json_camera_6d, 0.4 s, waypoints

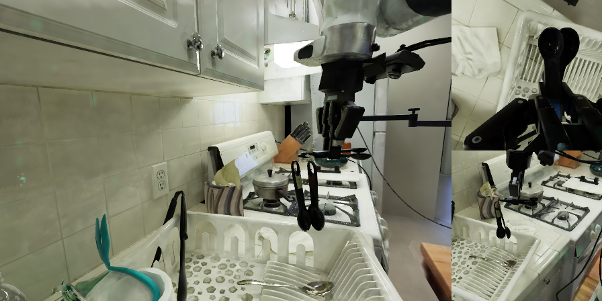R 205 3 425, -5 99 17, -1 17 -99, 21. Camera 373, -4 -99 -16
{"arm": {"position": [0.205, 0.003, 0.425], "rotation": [0.999, 0.047, -0.003, -0.011, 0.166, -0.986], "gripper": 0.021}}

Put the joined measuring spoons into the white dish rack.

{"arm": {"position": [0.176, 0.025, 0.369], "rotation": [0.981, 0.059, -0.183, -0.190, 0.158, -0.969], "gripper": 0.000}}
